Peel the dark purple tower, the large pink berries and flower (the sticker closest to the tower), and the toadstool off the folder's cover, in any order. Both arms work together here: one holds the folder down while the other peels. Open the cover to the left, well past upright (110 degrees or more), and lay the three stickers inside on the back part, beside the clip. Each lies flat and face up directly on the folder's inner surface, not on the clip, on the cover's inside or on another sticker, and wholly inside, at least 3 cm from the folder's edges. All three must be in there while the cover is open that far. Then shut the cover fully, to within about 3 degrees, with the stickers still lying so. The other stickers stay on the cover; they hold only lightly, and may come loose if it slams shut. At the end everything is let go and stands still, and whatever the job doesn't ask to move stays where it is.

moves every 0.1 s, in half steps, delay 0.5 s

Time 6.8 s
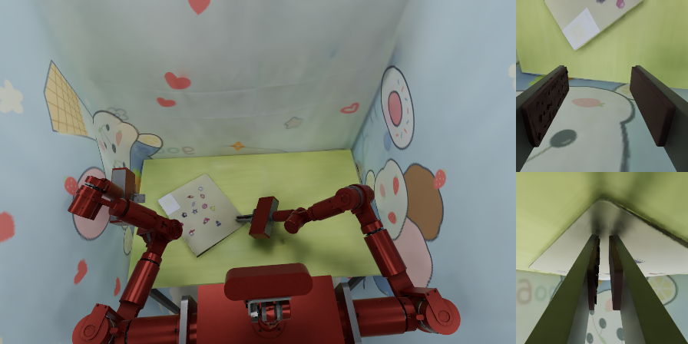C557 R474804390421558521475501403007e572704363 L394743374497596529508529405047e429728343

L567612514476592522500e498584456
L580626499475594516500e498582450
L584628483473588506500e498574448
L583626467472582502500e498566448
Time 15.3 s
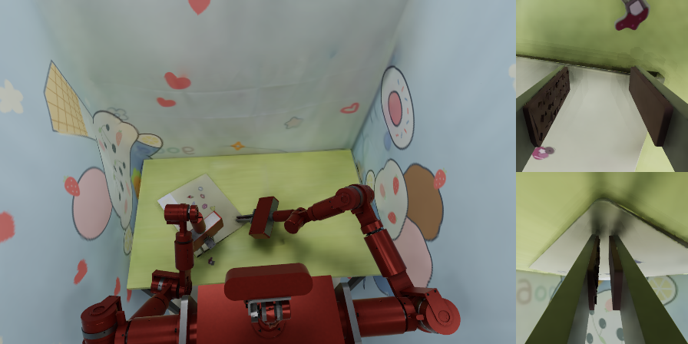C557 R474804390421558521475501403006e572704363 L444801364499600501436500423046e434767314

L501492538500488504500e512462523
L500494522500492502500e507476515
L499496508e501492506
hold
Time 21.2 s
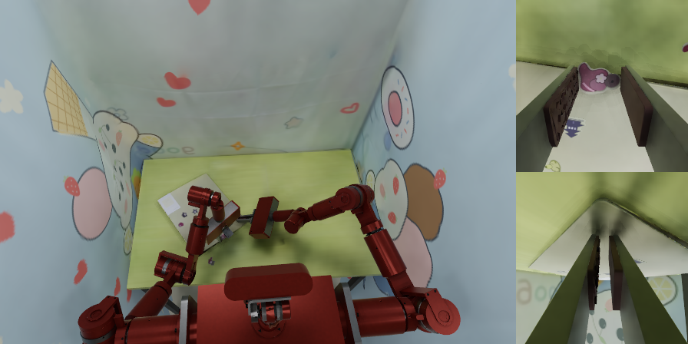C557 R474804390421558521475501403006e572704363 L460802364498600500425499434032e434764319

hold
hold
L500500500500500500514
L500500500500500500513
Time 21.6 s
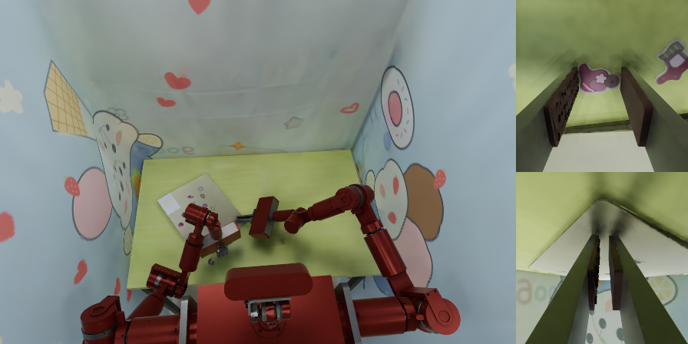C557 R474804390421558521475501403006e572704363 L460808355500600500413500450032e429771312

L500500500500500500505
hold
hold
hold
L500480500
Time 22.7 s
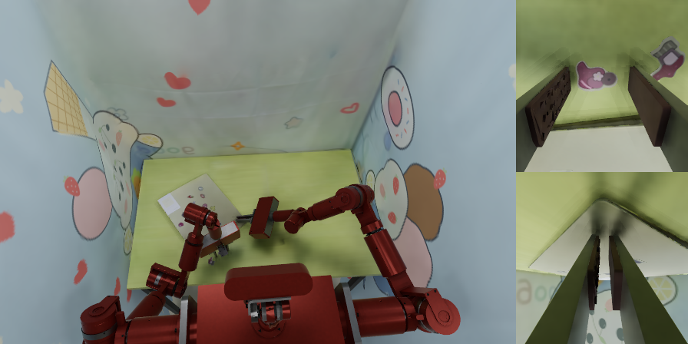C557 R474804390421558521475501403006e572704363 L459804355499600500414500450044e429771313

L496492542500492500500e513482517
L490488573500486500500e521466532
L486484591500486502500e527454540
L484484591500488504500e531444543
L485486579499492506500e531444539
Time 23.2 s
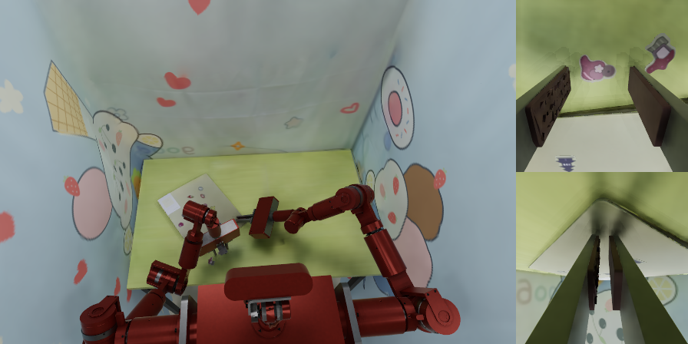C557 R474804390421558521475501403006e572704363 L459803356500600500414500450044e430768316

L489490561496498506500e529446533
L494494542496502506500e524454526
L498496524e513472515
L499496510e505488506
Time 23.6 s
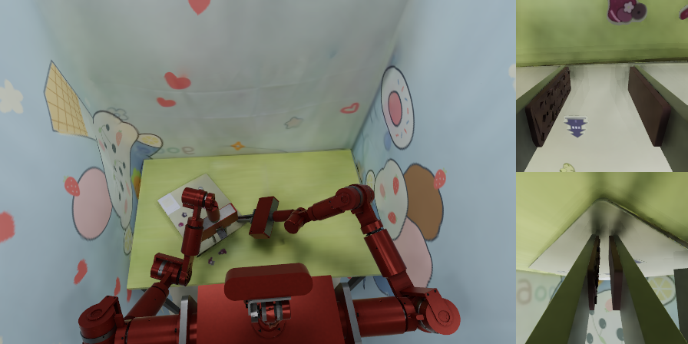C557 R474804390421558521475501403006e572704363 L456800373498600500419499441044e434760322

hold
hold
hold
hold
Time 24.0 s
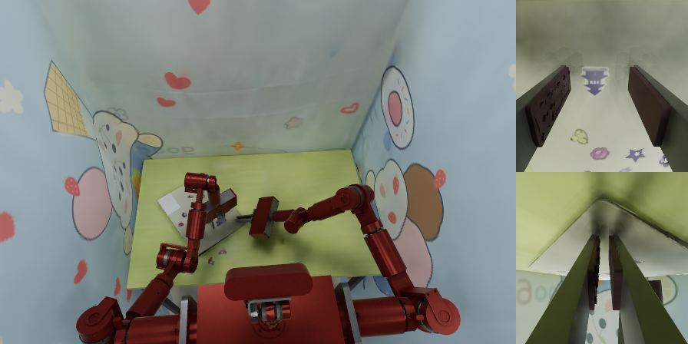C557 R474804390421558521475501403006e572704363 L455799382495600497420494440044e439752328

L502512500e500502498
L502534502500498502500e501508492
L500538502e501510492
L500520502e500506496
L500504500
hold
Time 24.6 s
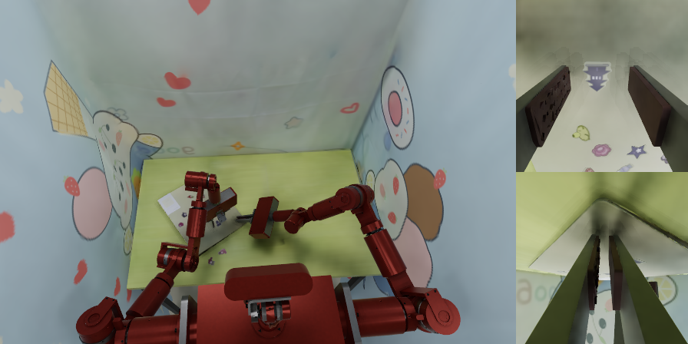C557 R474804390421558521475501403006e572704363 L455799383495600498420494441044e439751328

hold
hold
L500504500
L500506500
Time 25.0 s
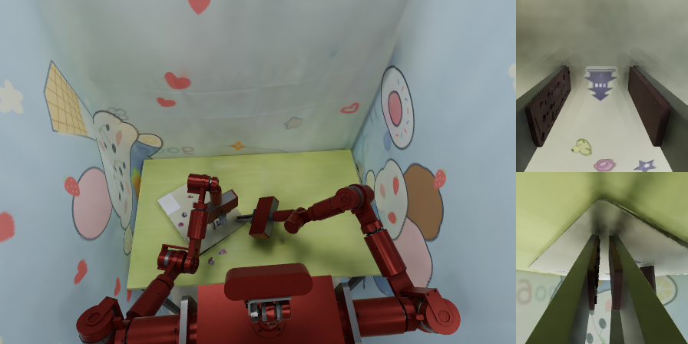C557 R474804390421558521475501403006e572704363 L455804384494600497420493440044e440752327

L500504500
Le479504508
L500502500e473506510
L498504502
L500506500
L500500500
hold
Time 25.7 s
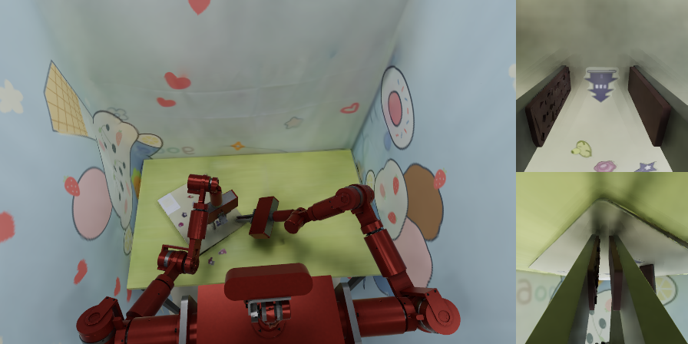C557 R474804390421558521475501403006e572704363 L456805384494600498420494440044e439753327

hold
hold
L500502500500500500474
L500502500500500500474
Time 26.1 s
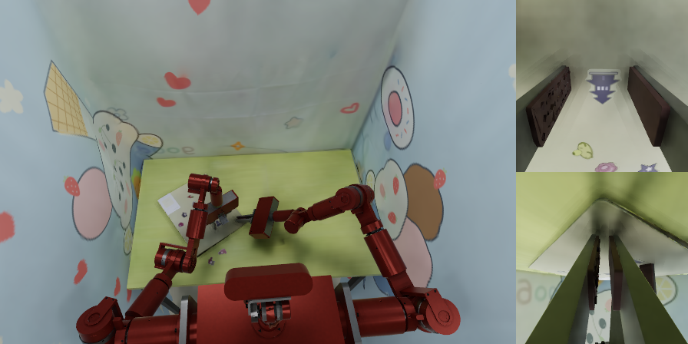C557 R474804390421558521475501403006e572704363 L455805384494600498420494440044e437753328

L500502500500500500488
L500502500500500500493
L500500500500500500493
L500500498500500500493
L500490500
L500478500
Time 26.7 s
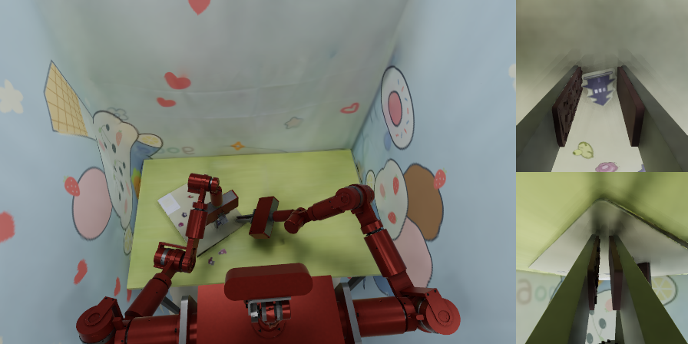C557 R474804390421558521475501403006e572704363 L455805384494600498420494440026e437753328

L500474500
L500474500
L500486500
L502496500e489498507
Le490500505
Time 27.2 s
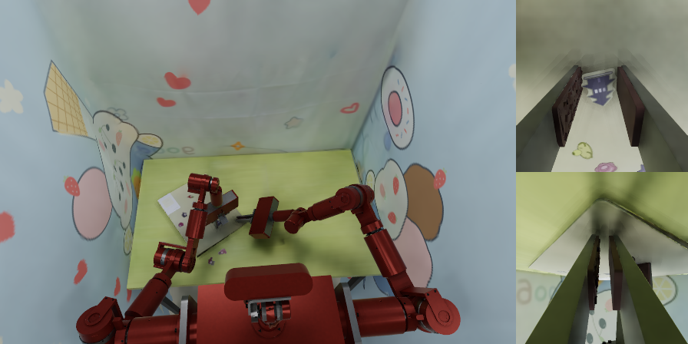C557 R474804390421558521475501403006e572704363 L455804383494600497420493440026e437753329

hold
hold
hold
hold
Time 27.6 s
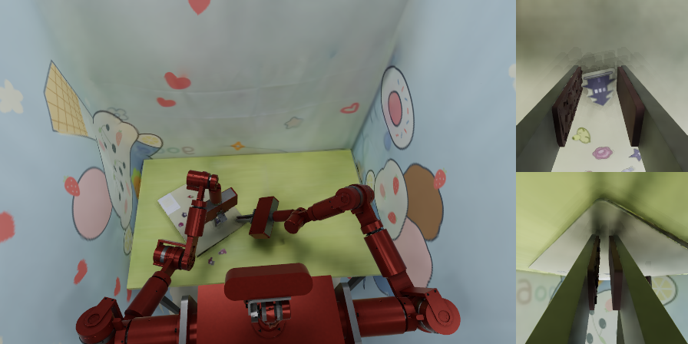C557 R474804390421558521475501403006e572704363 L456800383494600497420494441026e436751330

hold
R504502498
R508502497
R512500497
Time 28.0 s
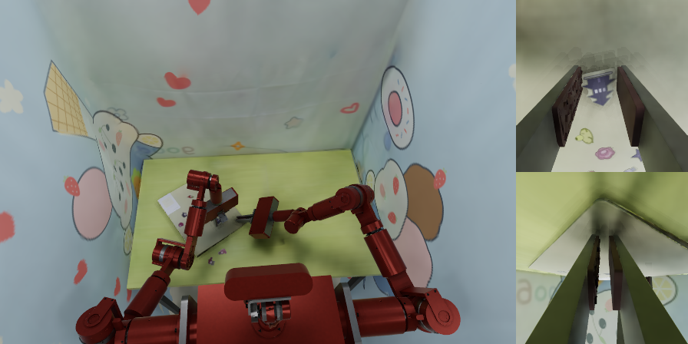C557 R474804390421558521475501403006e572704363 L455800384494600498420494440026e436751330

R512500497
R512492497 L504500494e481504506
R512482497 L509500487500504498490e480508504
R503482510508496501540 L507500487500506498490
R496482522516494499540 L509500487
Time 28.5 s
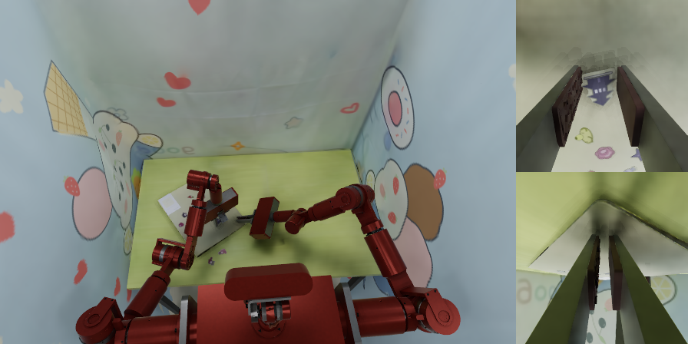C557 R475804389421558520476501403006e573703363 L455800384494600498420494440026e435751330

R494484524520492498540 L511500487500504500490
R494486520516492499540 L509500489
R494486522514494499538e506502502 L509502487500504498490e486508501
R494486524518494498519 L511502483500506498490e482510500
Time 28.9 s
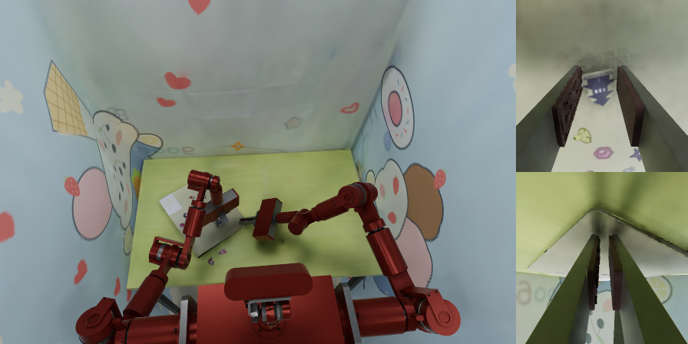C557 R477803388421559520478502403022e574701363 L457800382495600498419494442026e433752330

R494484526518492498500 L509500483500506500490
R496486518514492499500 L509500487
R496486520516494499500 L511502485500504498490
R496484524518494498500 L513502483500506498490
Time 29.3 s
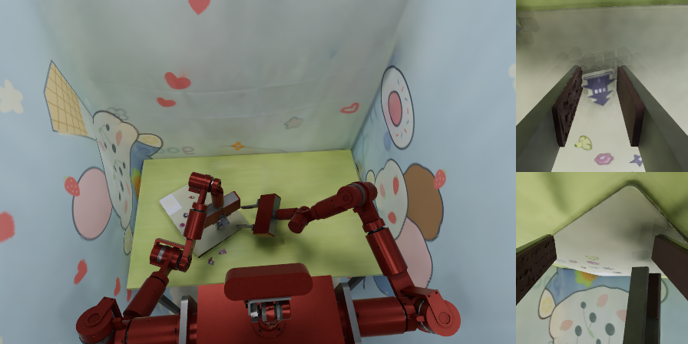C557 R476801392421557522483514403083e573700363 L458800379495600498418495444026e433754329

R496482526518492498500 L514502481500506498490e488510497
R496486518514494499500e508502503 L511502485e484506503
R497488516516492497500 L511502485500506498490
R496488520520490496500 L514502481502508498490
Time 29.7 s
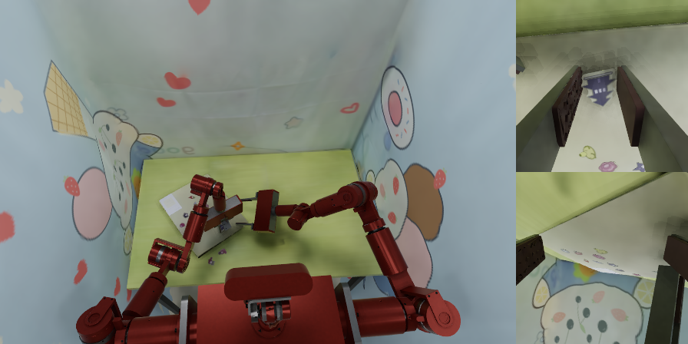C557 R476798397421555526488527404094e573699363 L460800376496600498416496446026e432756329

R498488520522490496500 L514504479502506498490
R499494512521490494500 L514506479500506498490
R499498506521488494500 L514506481e492506499
R498498504519488494500e502502500 L513504483500504500490e490504501
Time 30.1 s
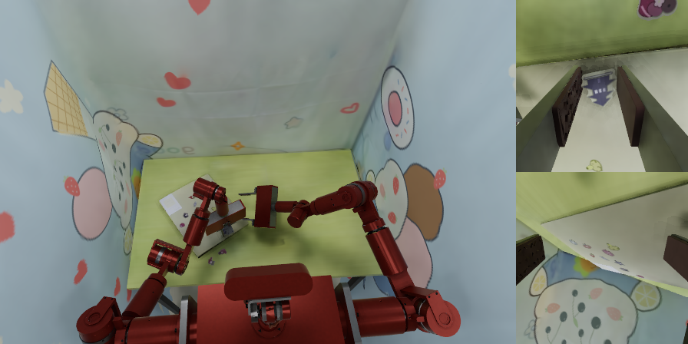C557 R475795401420553528495540408094e573698363 L464800372497600499413497450026e431758327

R498498504519490494500 L511504485500506500490
R498498504517490493500 L509506487
R498498502517488493500 L509506487500504498490
R500498502512492497500 L507504491
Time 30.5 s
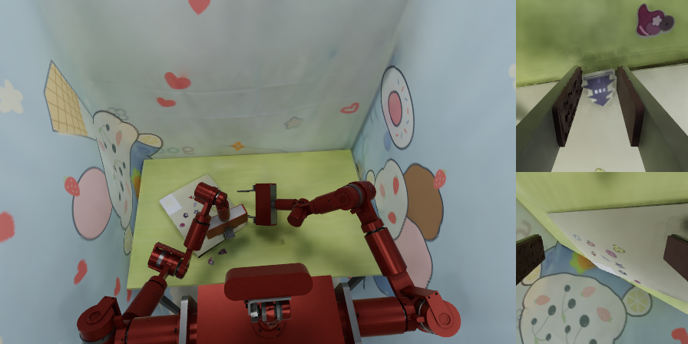C557 R475794404420553529504554416094e571698362 L467802367499600499411498454026e431760326

R500498504512494497500 L507504493e486500505
R498498504514492495500e508504503 L507506493500502500490e483500507
R498498502516490495500e512506505 L504506494
R500498504512494497500 L504504494500504500490
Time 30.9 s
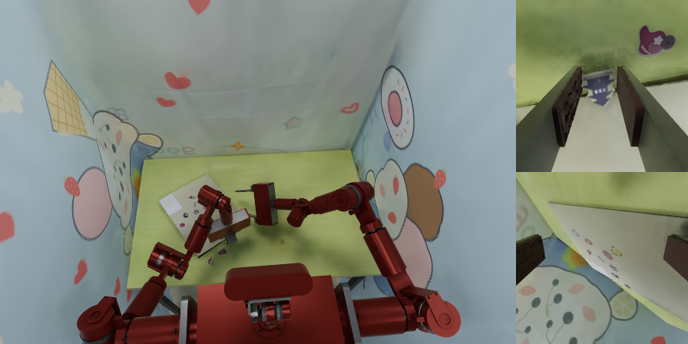C557 R475794404420553529514563424094e570698362 L468802365499600500410499456026e430760325

R500500502512492495500 L504504494
R498498504514490495500 L502506494
R498498504514492495500 L502506494
R498498502512492495500 L502504496500502498490e485500507
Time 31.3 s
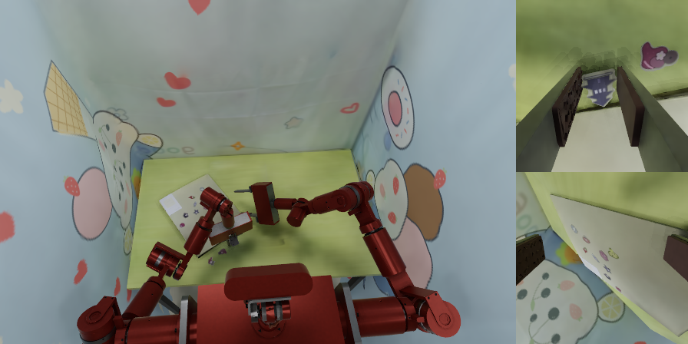C557 R474793405420552531520571433094e570698361 L470804363499600500409499458026e429761325

R500498502510494497500e515506507 L502502498e483498509
R500498502510494497500e517508507 L500502500
R500498504508496497500 L502504498
R498498504510494497500 L502504498
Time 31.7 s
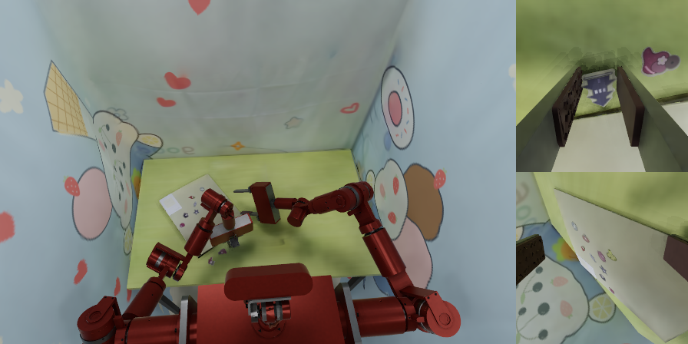C557 R474794405420552531527576441094e570698361 L471805362499600499409499459026e428762325

R498498504510494497500 L502504498
R500498502512494497500 L502504498e487498507
R500498500508496499500e512506505 Le485496509
R498500502508494497500e515508507 L500502500
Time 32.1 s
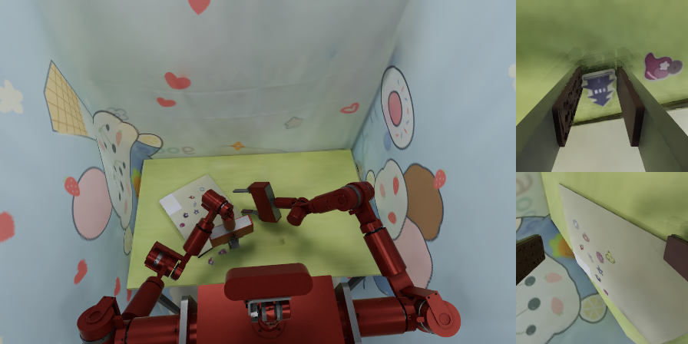C557 R474793406421552531532579448094e570698362 L471805362500600500408500460026e427762325

R499496506512492495500 L500504498
R500498504515490493500 L500506498
R498498502514492495500 L500506500
R498498502519488494500 L502504500
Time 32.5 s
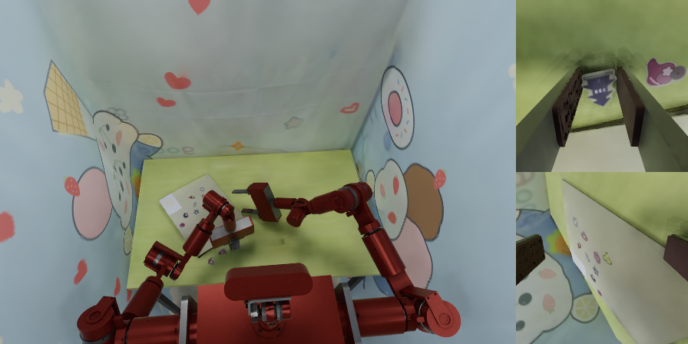C557 R474793406421552532537583457094e569698361 L472806361500600500408500461026e426762326

R498498504525484492500e502504502 L502504500e487496507
R498498504516490495500e508506505 Le485496509
R500496504
hold
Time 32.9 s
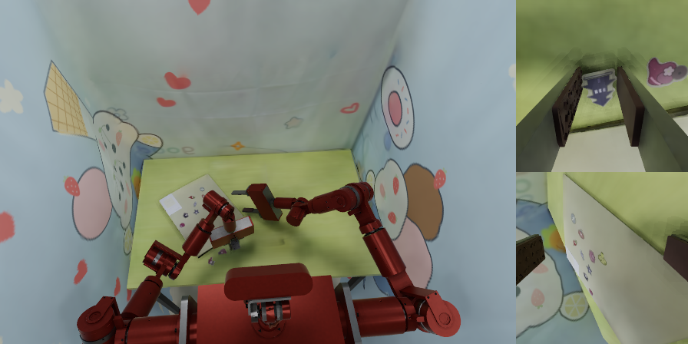C557 R474794406421552531542584466094e570698362 L472807361500600500408500460026e425762326

hold
hold
L500500500500502500514
L500500500502502500514
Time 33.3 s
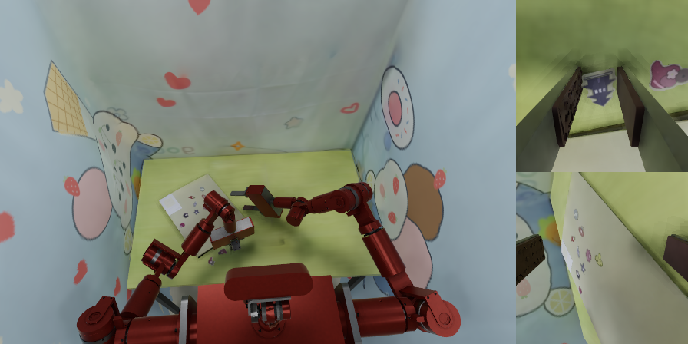C557 R474793407420552532548586481094e569698361 L472808361500600500408500461026e424761327

L500500500502500500507
hold
hold
hold
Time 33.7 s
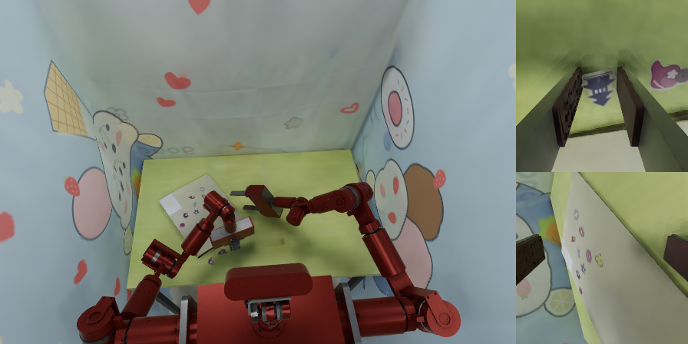C557 R474793407420552532548586481094e569698361 L472808361500600500408500461032e424761327

L500480500500500500507
L500460500500500500507
L500472502
L500492500
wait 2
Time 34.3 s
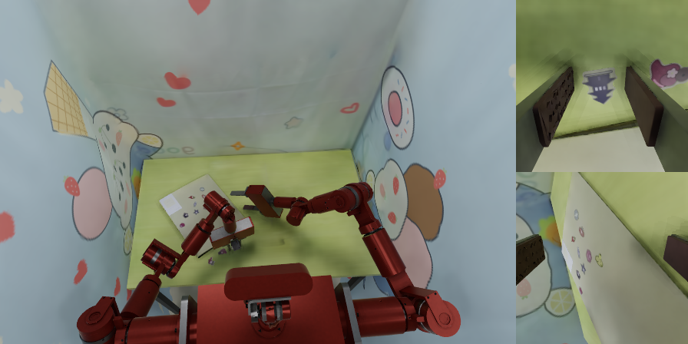C557 R474793407420552532548586481094e569698361 L471807361499600500408499461044e424761327

L496502500504504504500e502502498
L482506500513518515500e507508493
L470508501522534530500e513514483
L464500501531544541500e520518478
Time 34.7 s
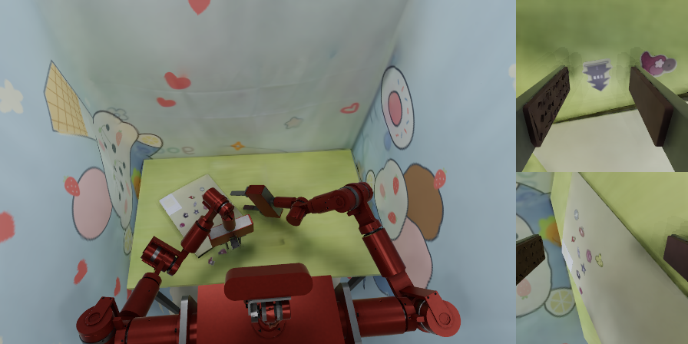C557 R474793407420552532548586481094e569698361 L471803361499600501408500461046e424760328

L466486499536548545500e520522472
L474472494536548547500e523522470
L487460489533546543500e523520470
L495454486529538535500e518518473
L499462486522526524500e514512479
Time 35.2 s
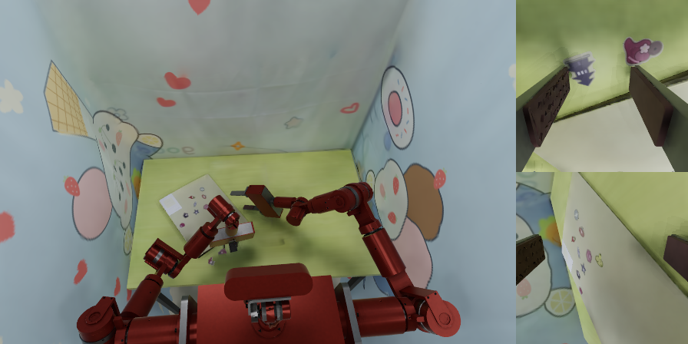C557 R474793407420552532548586481094e569698361 L465803362482597518403485481046e426762325

L503476490513516513500e509508487
L502490496506506504500e504504494
hold
hold
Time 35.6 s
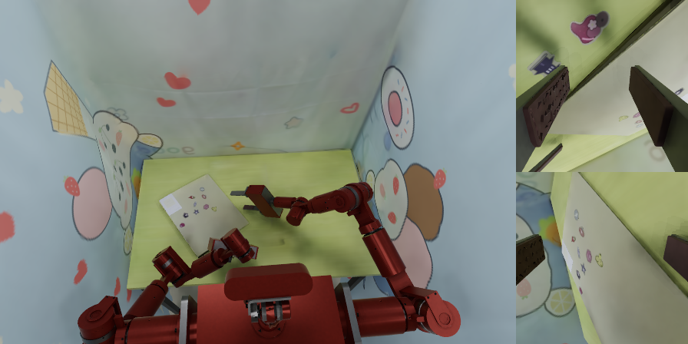C557 R474793407420552532548586481094e569698361 L462796360465579549410456506046e430766320

hold
hold
L500502500500500502500e500502496
L496508504501502506500e501508488
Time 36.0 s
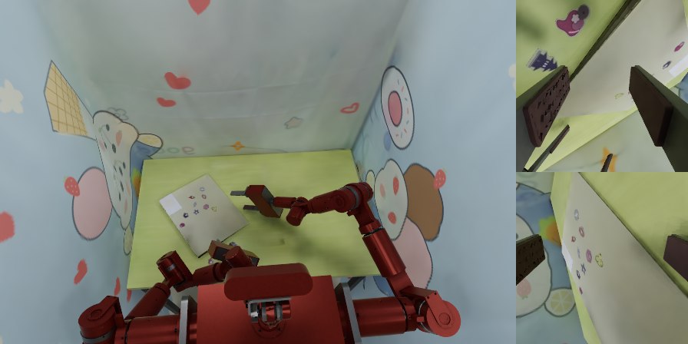C557 R474793407420552532548586481094e569698361 L462793359464574556414451510046e432767318

L493512507501506512500e502516476
L489516511502508518500e505524464
L483518511504508524500e506528454
L477520508503510530500e507530446
L475516506501512536500e509530441
L474508504501514540500e509528437
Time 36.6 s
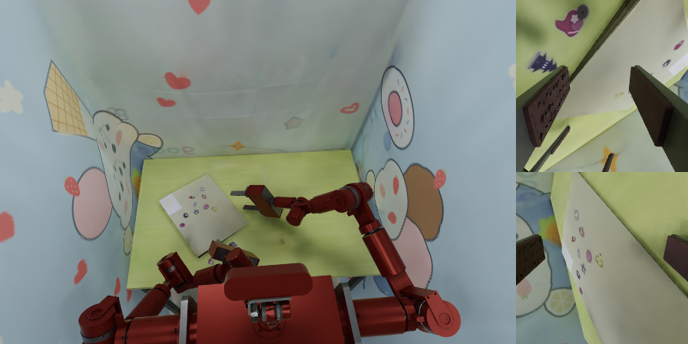C557 R474793407420552532548586481094e569698361 L461794359462572558416447511046e432769315

L474502500500516544500e508526432
L476496494500514546500e510522435
L481490492498514546500e509518439
L485486491498514544500e507514444
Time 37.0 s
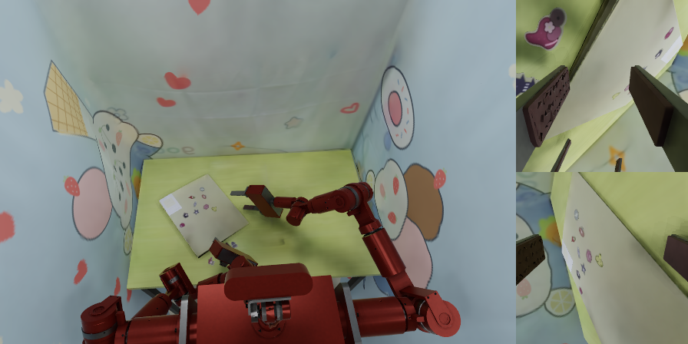C557 R474793407420552532548586481094e569698361 L458797361453563562428432515046e433774306

L491486489499512536500e504510452
L495488490498508528500e503508464
L499494494499504516500e504504478
L500498498499502506500e501502490
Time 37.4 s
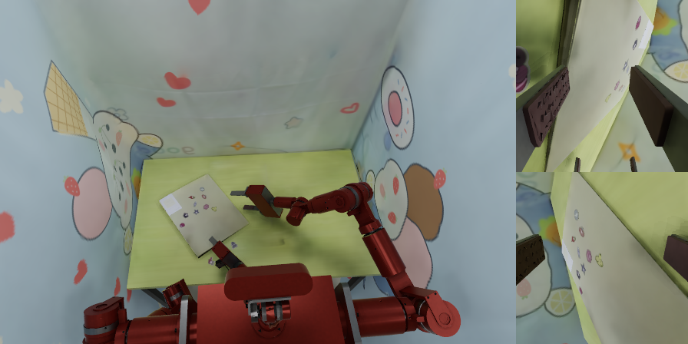C557 R474793407420552532548586481094e569698361 L452796361441543569461411523046e435780292

hold
hold
hold
hold
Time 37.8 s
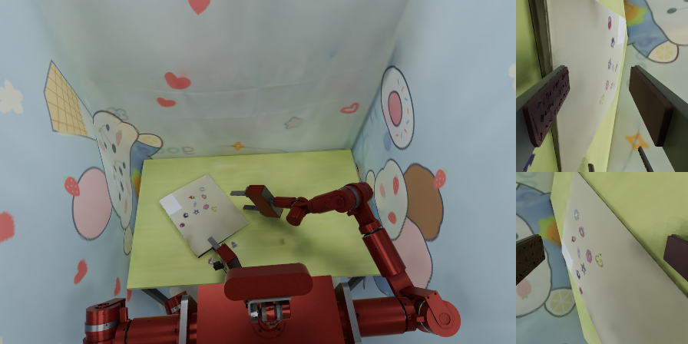C557 R474793407420552532548586481094e569698361 L450794360438531572481405525046e436782284

L500500502500500502540
L502502502500502500540
L502502504500502500532e506502476
L500502504500500500512e510500473
L498504502
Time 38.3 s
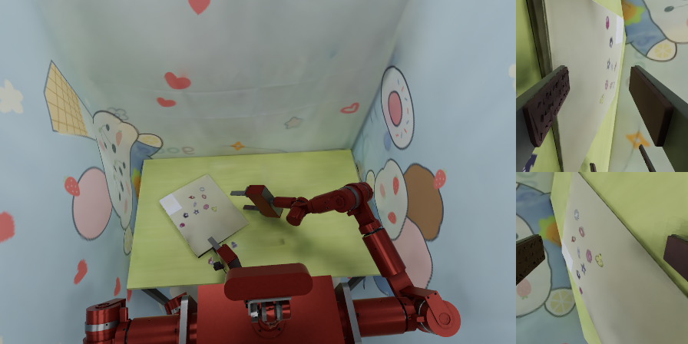C557 R474793407420552532548586481094e569698361 L450794360438531572482405526046e436782283

L502502502
L502502504
L502502504e505500482
L502502504500502500500e506500478
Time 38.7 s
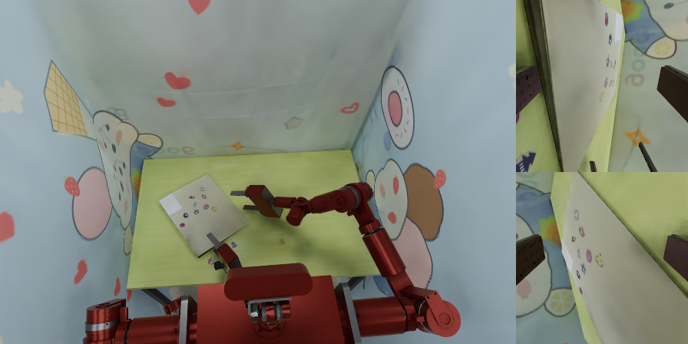C557 R474793407420552532548586481094e569698361 L451794360439531573483405526094e437782281

L502504504
L502504504
L502502504
L502502504
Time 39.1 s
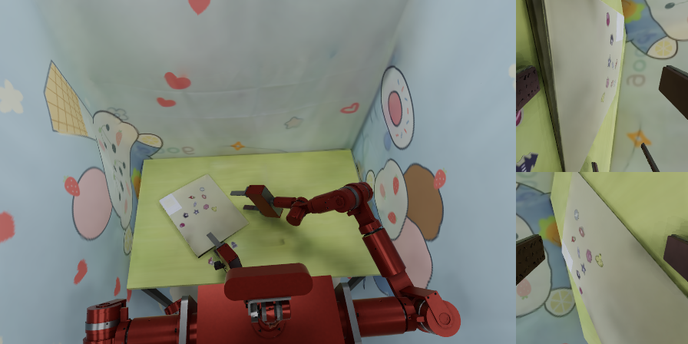C557 R474793407420552532548586481094e569698361 L451794361439531573483405526094e438782280

L500504504
L502504504500502500500e503500488
L500500500500500500500
L500500500
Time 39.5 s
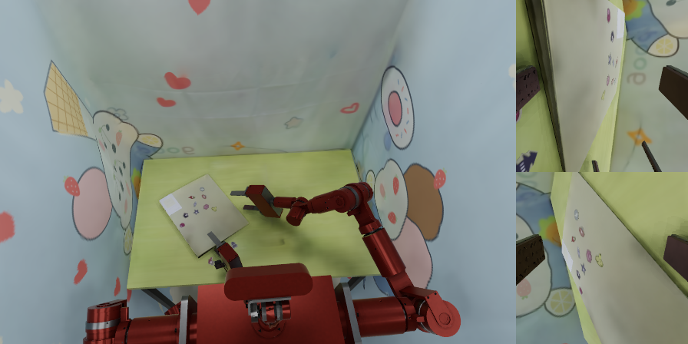C557 R474793407420552532548586481094e569698361 L451795362439531573483405526094e439782278

hold
hold
hold
hold
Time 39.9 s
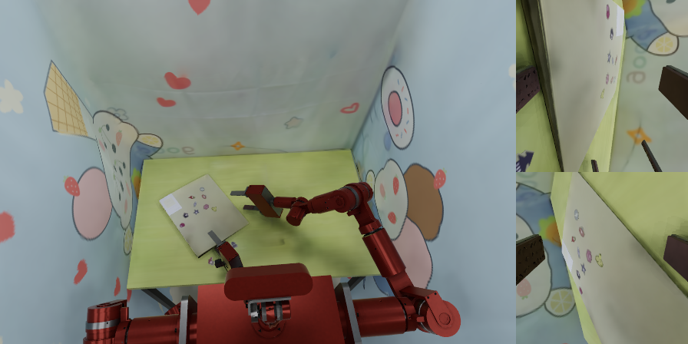C557 R474793407420552532548586481094e569698361 L452795363440530574483405525094e439781277

L502500504500502500500
L503498506500504500500
L503498510
L505500514500504500500
L505498516
L505498516
